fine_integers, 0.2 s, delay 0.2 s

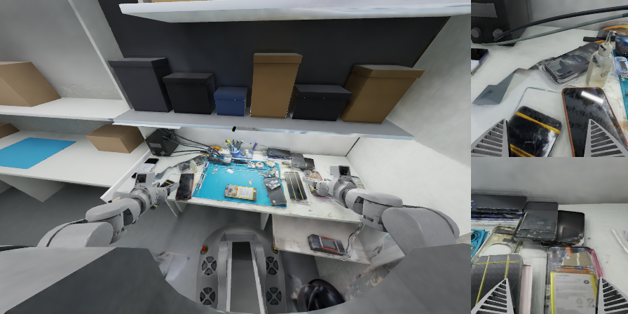R 312 -374 60, 78 -11 -62, -12 -99 2, 95. L 295 363 53, 79 6 -61, 5 -100 -4, 86. Base. Camera -108 25 590, 75 0 -66, 0 -100 -1
31180,-37375,6016,27639,-1525,13307,9490,29490,36295,5269,-27670,-364,-13610,8583,0,0,0

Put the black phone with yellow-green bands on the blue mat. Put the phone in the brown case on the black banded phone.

30687,-33747,5864,27700,-1046,13332,9644,27485,32729,5071,-27509,-783,-13492,9390,-5,-2,-2
